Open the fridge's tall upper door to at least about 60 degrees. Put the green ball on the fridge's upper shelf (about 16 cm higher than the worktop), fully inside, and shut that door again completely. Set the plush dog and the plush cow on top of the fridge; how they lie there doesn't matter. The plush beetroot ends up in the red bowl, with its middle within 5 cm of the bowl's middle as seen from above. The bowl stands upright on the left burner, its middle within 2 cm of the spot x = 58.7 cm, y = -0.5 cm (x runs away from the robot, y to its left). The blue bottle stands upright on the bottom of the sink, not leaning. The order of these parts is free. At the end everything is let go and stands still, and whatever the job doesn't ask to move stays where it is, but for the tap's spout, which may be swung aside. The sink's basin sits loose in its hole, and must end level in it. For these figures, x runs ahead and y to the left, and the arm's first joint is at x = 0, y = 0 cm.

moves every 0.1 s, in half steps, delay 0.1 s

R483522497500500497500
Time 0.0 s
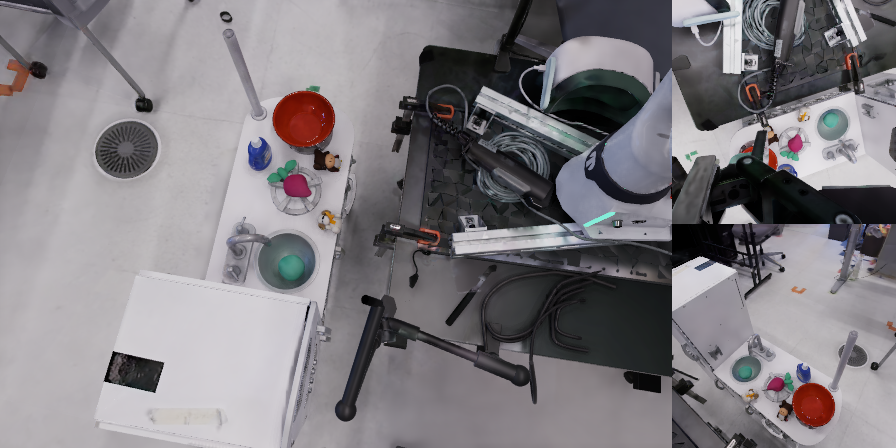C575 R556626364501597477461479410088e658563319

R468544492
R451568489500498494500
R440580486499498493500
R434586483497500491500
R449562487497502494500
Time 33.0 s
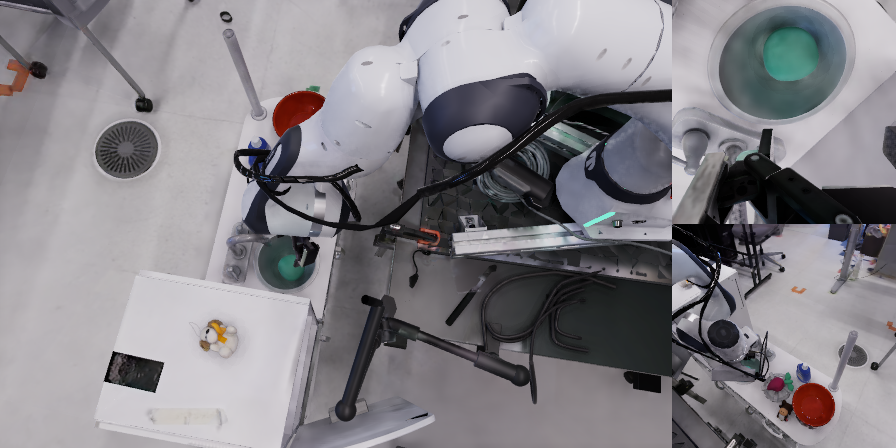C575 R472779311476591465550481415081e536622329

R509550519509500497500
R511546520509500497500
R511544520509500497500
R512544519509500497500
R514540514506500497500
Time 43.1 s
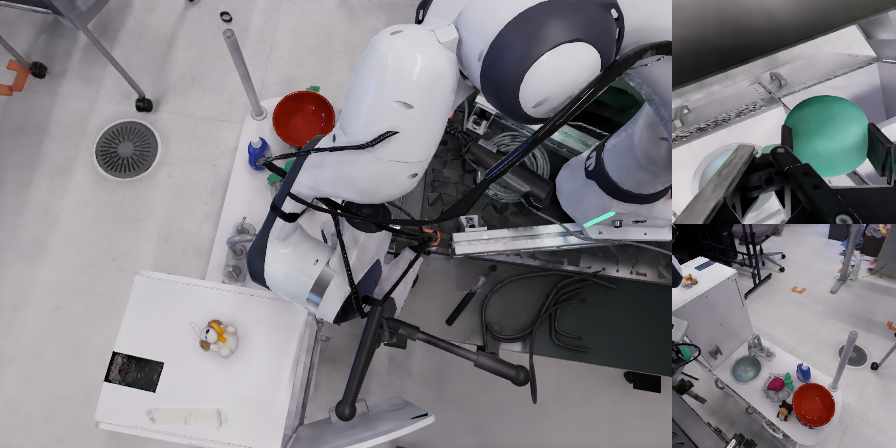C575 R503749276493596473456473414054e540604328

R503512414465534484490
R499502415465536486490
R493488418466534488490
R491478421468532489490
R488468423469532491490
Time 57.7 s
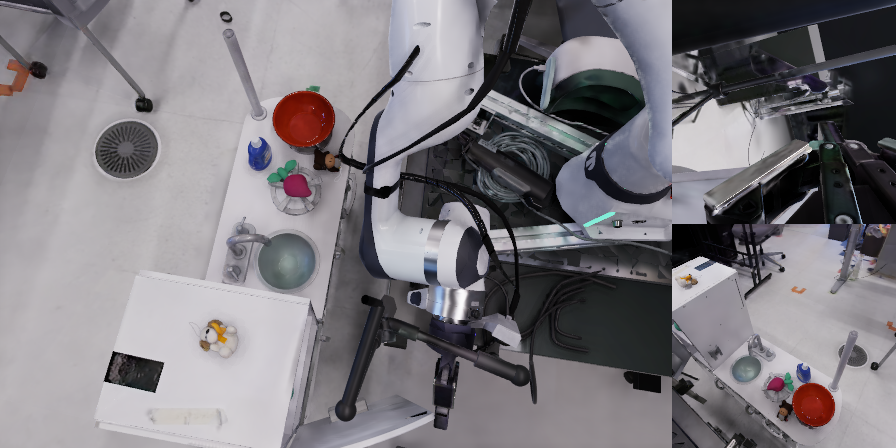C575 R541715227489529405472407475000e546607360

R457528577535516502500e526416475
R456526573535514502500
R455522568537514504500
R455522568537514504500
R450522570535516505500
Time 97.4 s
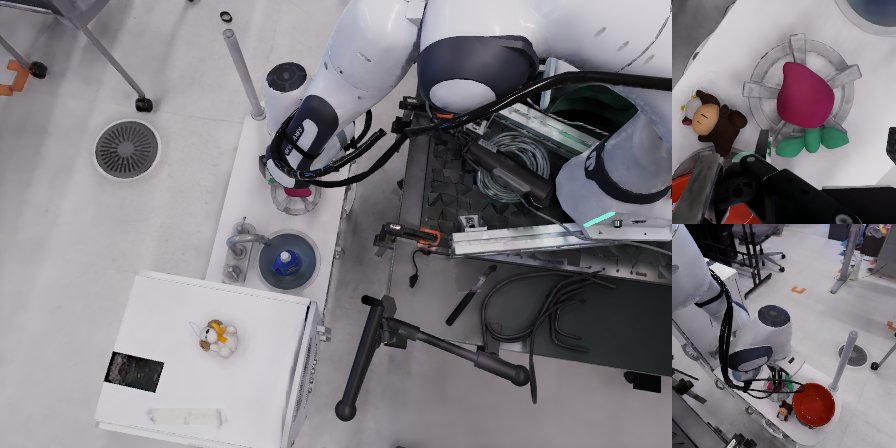C575 R473775358494599490415490448085e537618343

R503500500
R504524499503498500500
R503548497
R502576496506494500500
R497594494507492502500
R489600497508492503500
R483580500507494504500
R477572502508496506500
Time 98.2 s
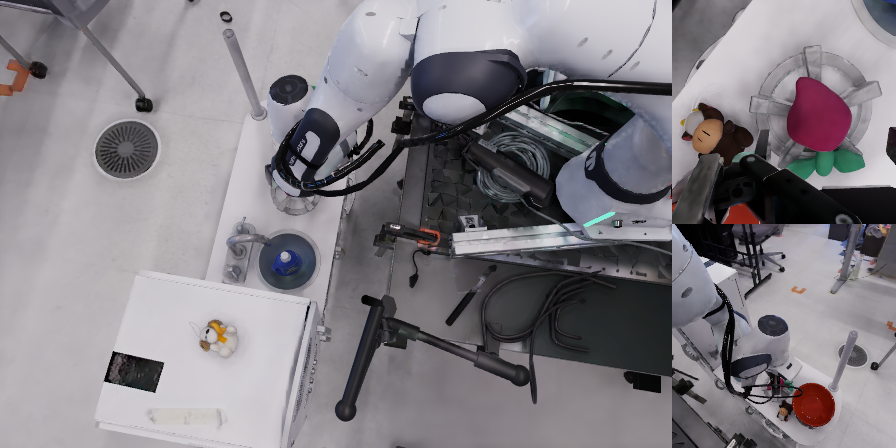C575 R476784357498599490417492445085e537625343

R474562508510496507500
R476556509510496507500
R479552509510496507500
R480544511510496507500
R483540511510496507500
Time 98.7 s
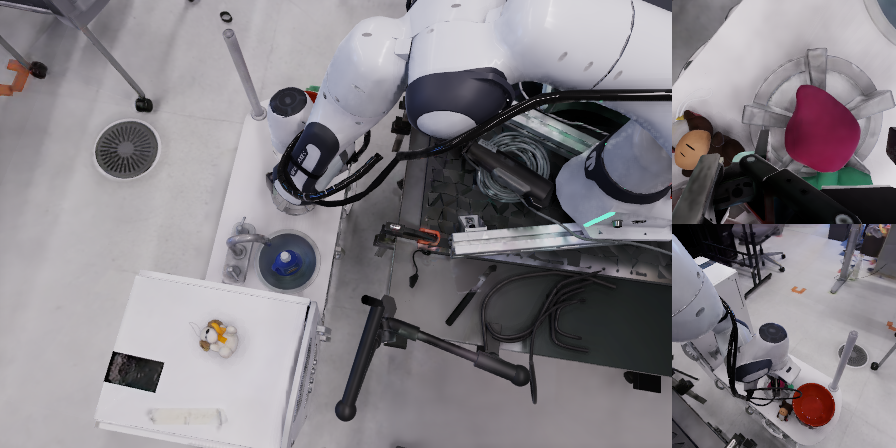C575 R475792356498600490418493443085e536633342

R483538511510496507500
R483540511510496507500
R483540511511496506500
R484540510511496506500
R484534510510496507500
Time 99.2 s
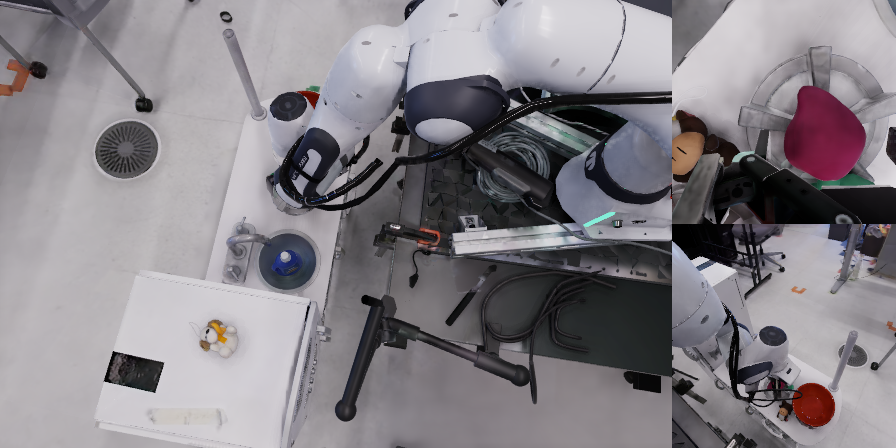C575 R474795356497600491419493441085e536636342

R486530508510498507500
R486524511510500507460
R486522511508500506460
R486520511508500506460
R487518510508500506460
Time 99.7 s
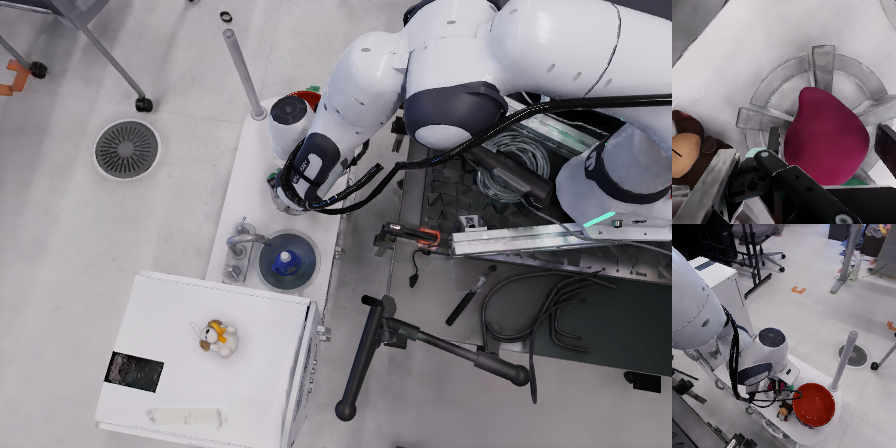C575 R474797356497600492420493441066e536638341

R490518507507500504460
R493516504506500503460
R494512503503502503460
R494512503503504503460
R494512503
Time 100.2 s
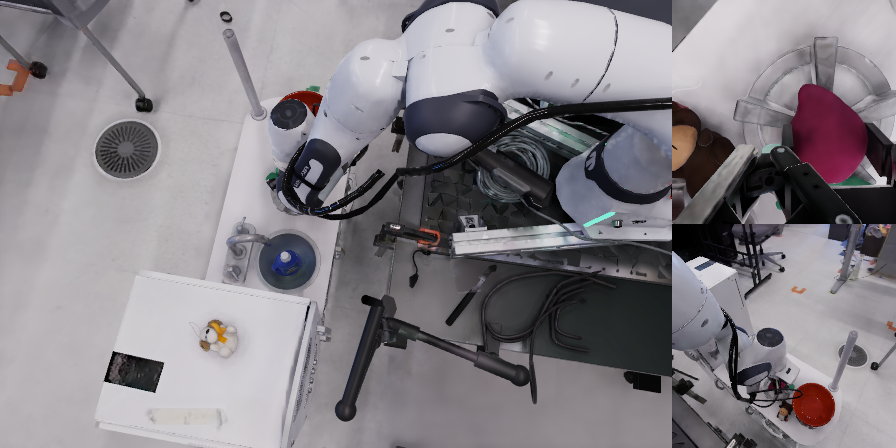C575 R473797357496600495421494439054e536639340

R494512503
R494512503
R494512503
R494512503
R494512503
R494512503
R494512503
R494512503
R494512503
R494512503
R494512503
R494484503
R494456503
R493416504503502503490
R494376506503500503490
R508352523503494500490
R523342539504488496490
R544368560506484494490
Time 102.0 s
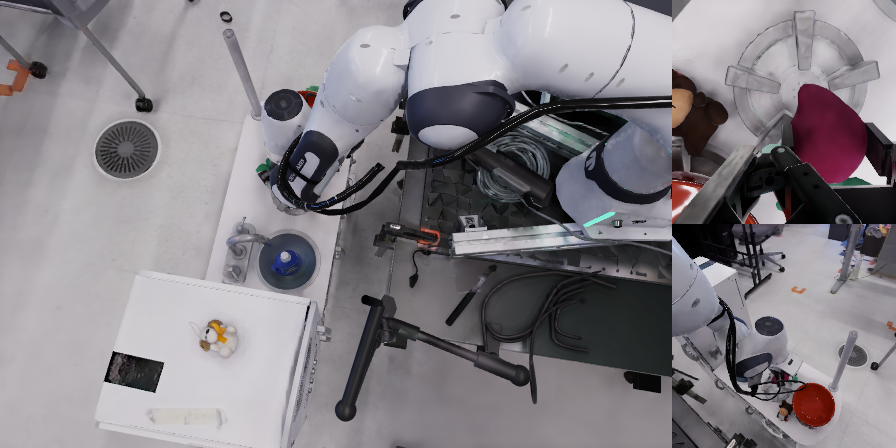C575 R468786360492600498422492438054e536631339

R558398572506480492490
R566426572504480490490
R566458575504480490490
R563478578504480490490
R559490576503478492490
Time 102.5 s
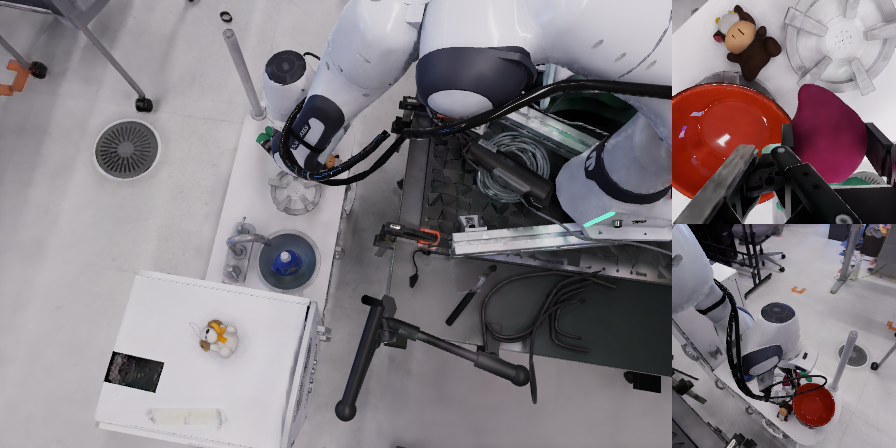C575 R472772375493600505430498429054e537618343

R553510573503478492490
R548526570504478493490
R541536560503480494490
R531554550504480496490
R522564543504482499490
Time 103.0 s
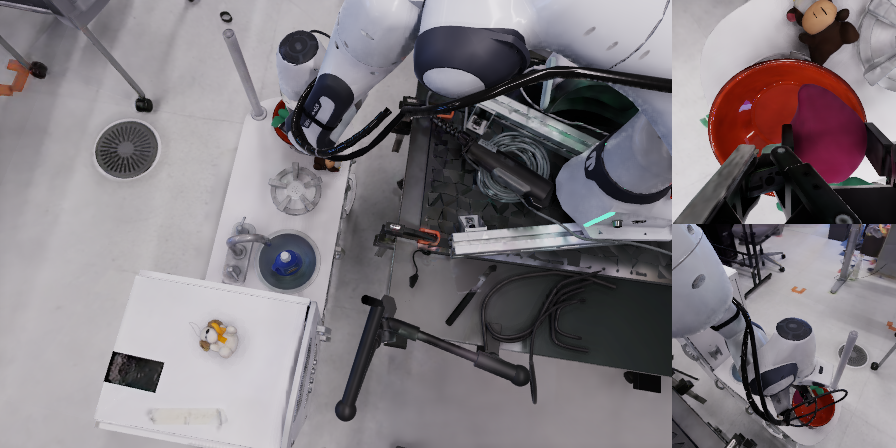C575 R480775389497600508440505420054e539620349

R513564537504484502490
R508552528503488500490
R504544524501488501490
R500536520501490501490
R498530518501490501490
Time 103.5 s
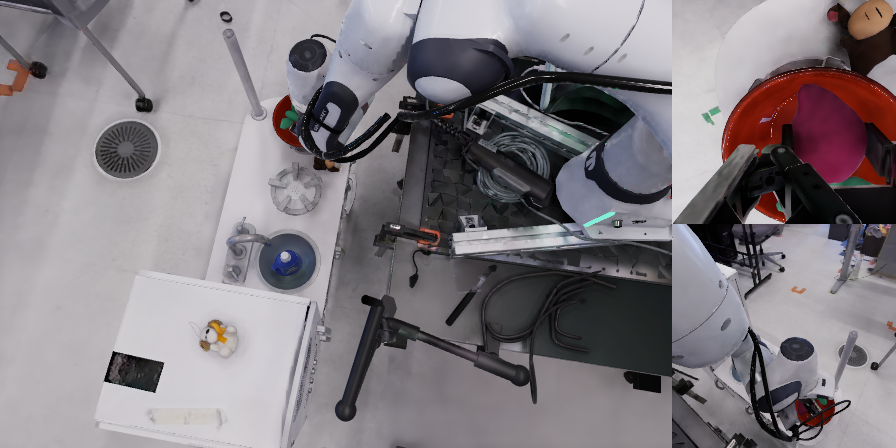C575 R483786394497599511447508416053e538629352

R500526517501492501490
R501522516501492501490
R501520516500492503490
R502518514499492501490
R502518514499492501490
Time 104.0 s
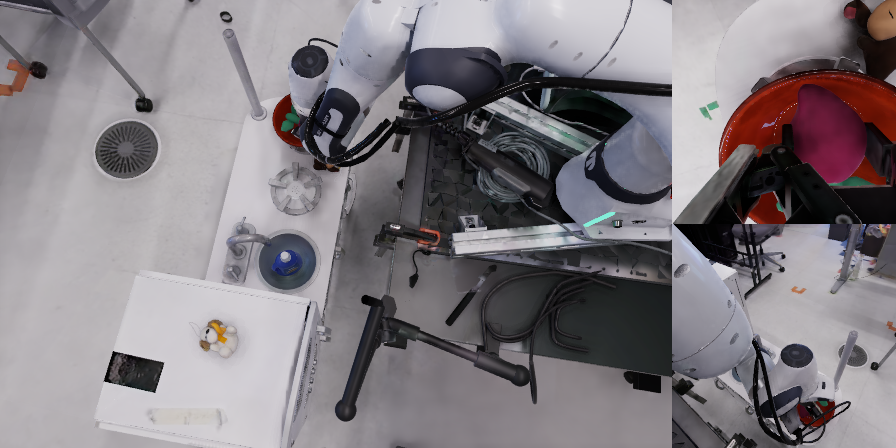C575 R483790395497599512451509413053e539634352

R501516513499492501490
R498512510
R498508507
R500504506499500501523
R501502504499500501523
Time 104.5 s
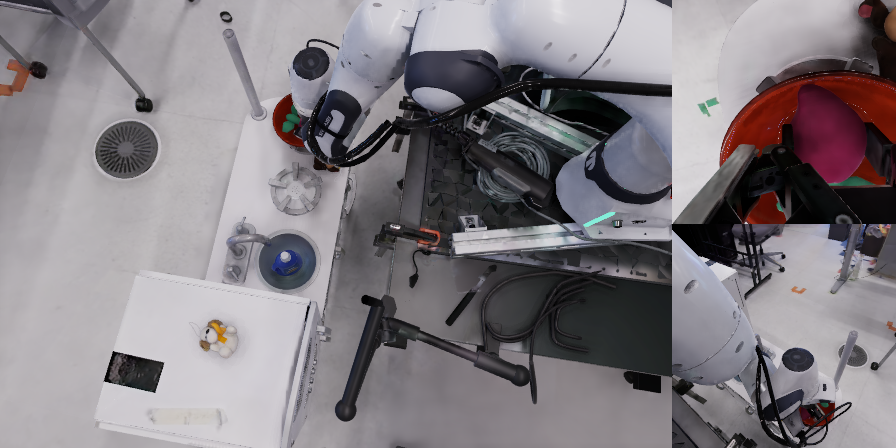C575 R483793397496599513454510412053e539636353

R501500504499500501523
R501500504499500501515
R500498503499500501506
hold
hold
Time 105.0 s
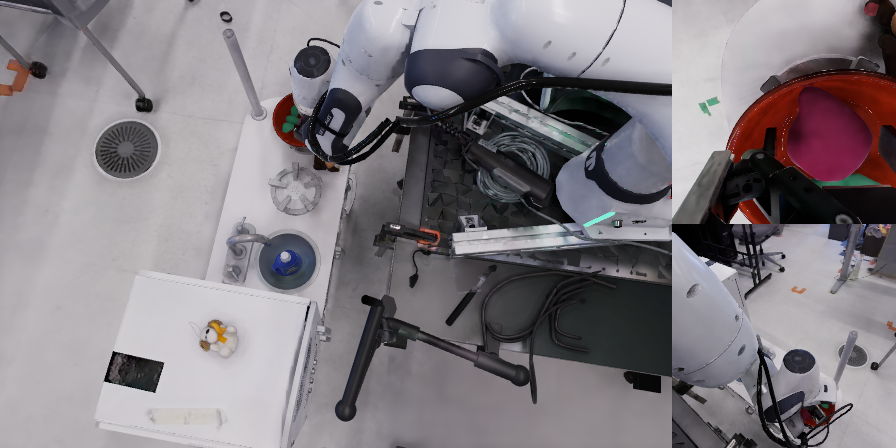C575 R484793398496599513454510412076e539637354

R499498496
R499498496
hold
hold
hold
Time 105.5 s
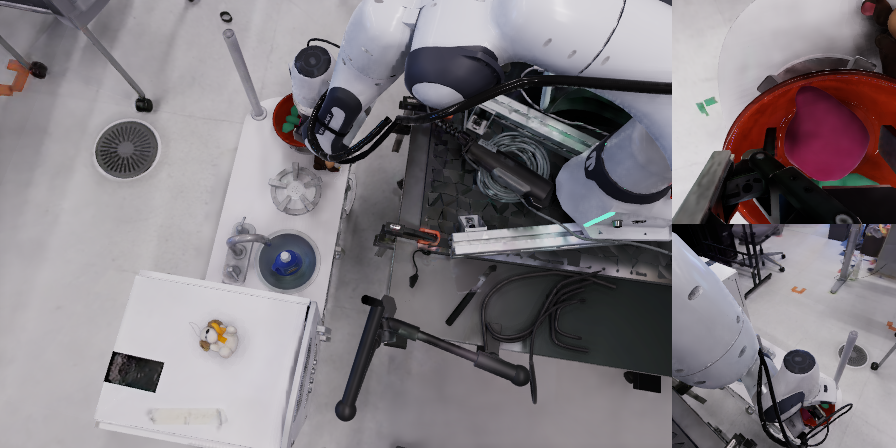C575 R483793397495599512454509412075e539636354

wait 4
R501468499
R502438496502502496500
R488404478505504487490
R477378461510506479490
R469394441515510472478
R466420430518514472486
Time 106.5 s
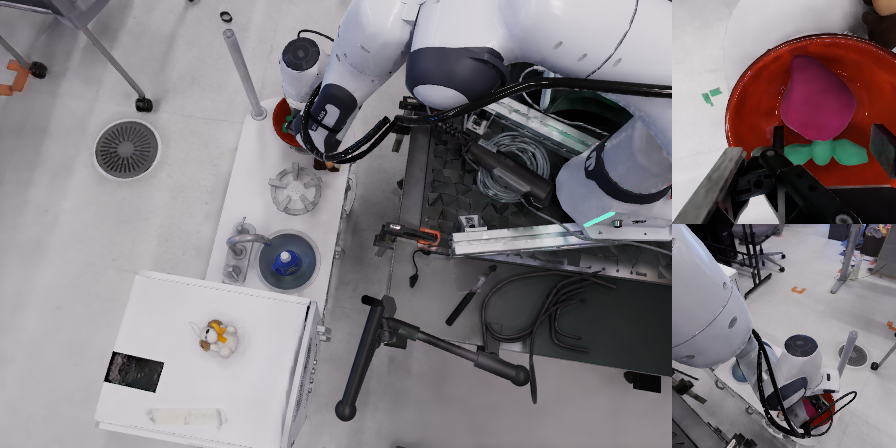C575 R478783397498599515455513411064e538630350

R475452433518514475488
R481478451516514479500
R486492474515512483500
R489502491513512488489
R490510498514510489489
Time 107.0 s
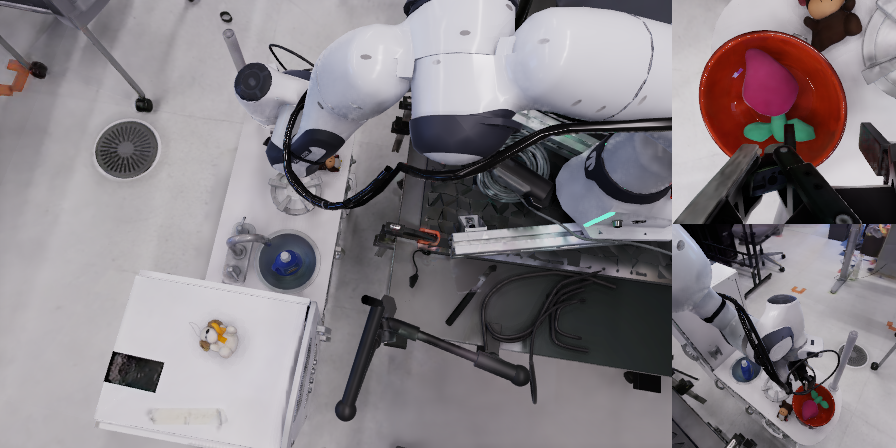C575 R472773384510597523454525415049e535626332

R490516498513510490493
R490516496513508490500
R487516493513508490500
R487514493512508492500
R487512493512508492500
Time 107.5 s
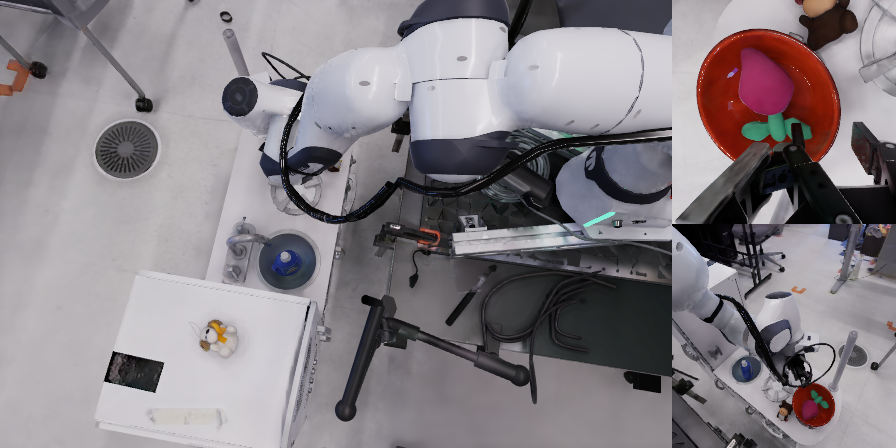C575 R470775383514595527454531417040e535630328

R492508497510508493500
R496506501509506495500
R498504504506506494500
R501502504506506494500
R501500504504506496500
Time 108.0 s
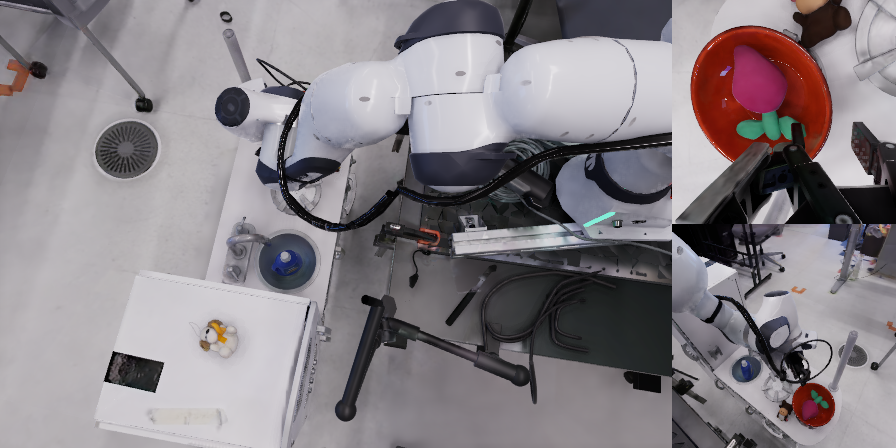C575 R468776381516594530454534418040e535633326

R500500503504506496500
R501502501504506496500
hold
hold
hold
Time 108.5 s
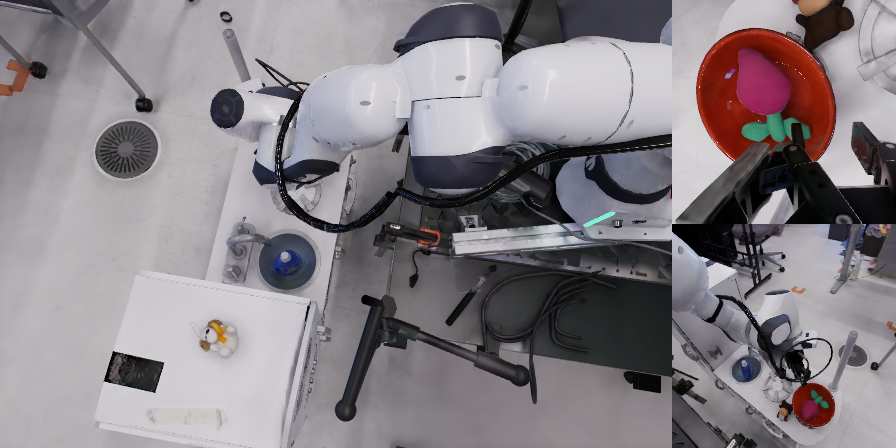C575 R468776382519593531452536420040e535635326

hold
hold
hold
hold
hold
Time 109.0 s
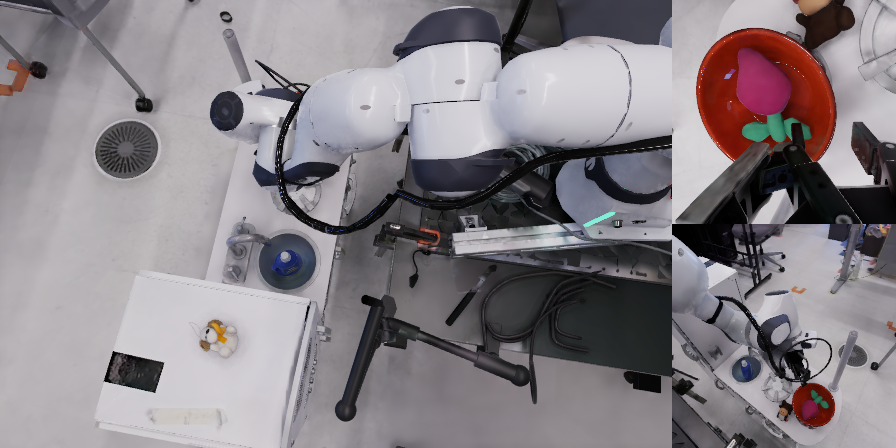C575 R468776382519593532452537420040e535636326

hold
R501522501501500499500
R503542503503500497500
R503548503
R503556509504500499500
R501554513
R498548516
R497540514
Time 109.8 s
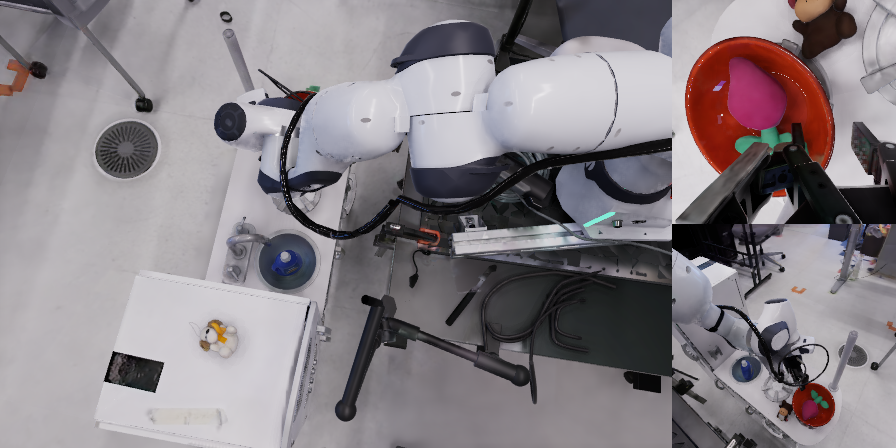C575 R470784382521592533453539421040e535642326

R494528511
R493522510
R494520508
R494522508e504520527
R497524508e505520528
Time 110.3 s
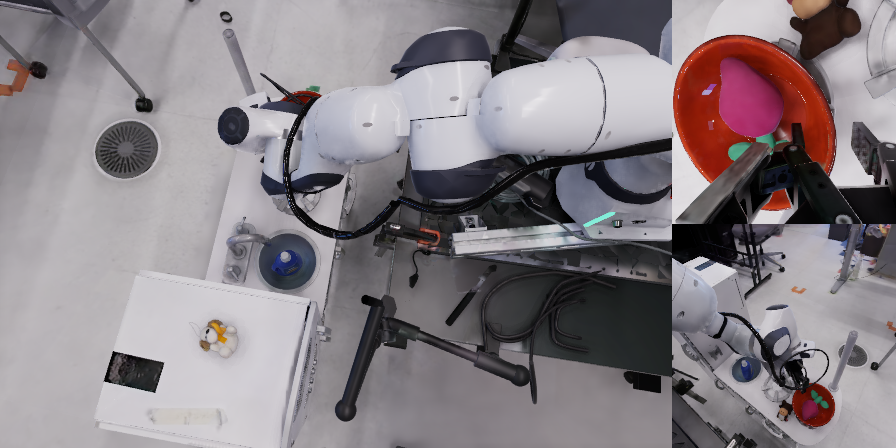C575 R470788383521592534453540421040e536647328

R498526507
R496522504
R496516501
R494512497497502503460
R494510494497502503460
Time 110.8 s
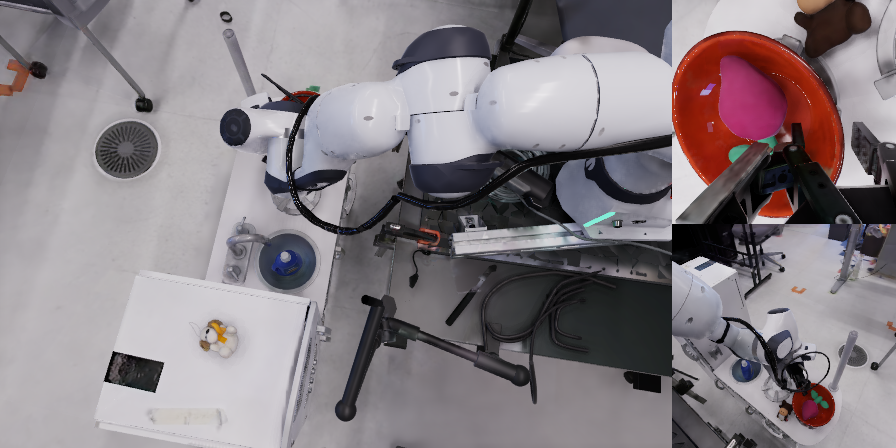C575 R471791385521591535453541422038e537649330

R494508494497502503464
R496508496497502503473
R497506497497500503483
R497506500499500501492
R499504501499500501494
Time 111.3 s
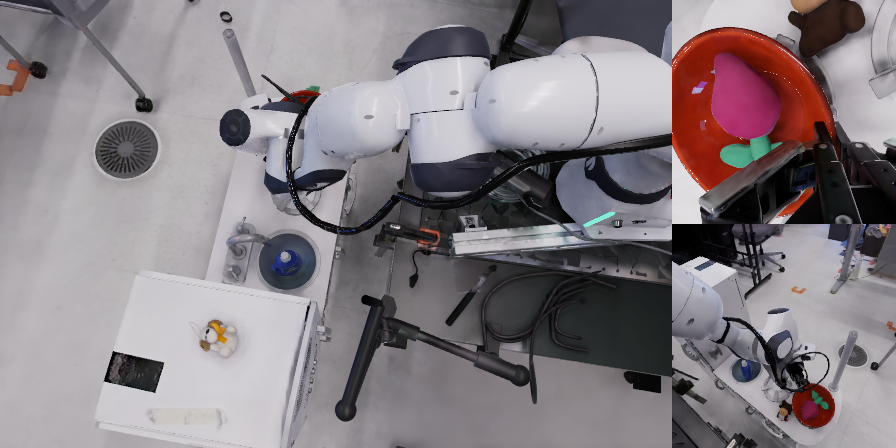C575 R470791384521592534452540422007e537650331

R500504500499500501494
R500504500499500501494
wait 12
R500474500
R500444500
R494412473500494500494
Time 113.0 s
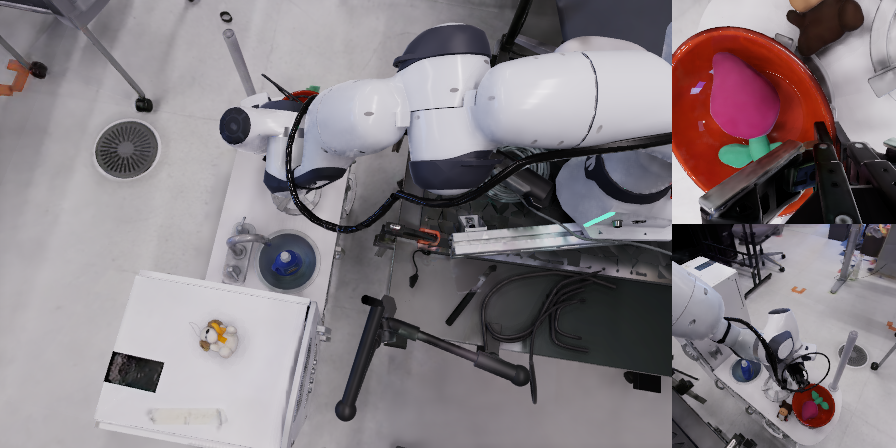C575 R470791385520592533451539422006e537649331

R490382443501490499494
R491382415502486496494
R497396395500484494494
R507414391500482494494
R517438425500488494494
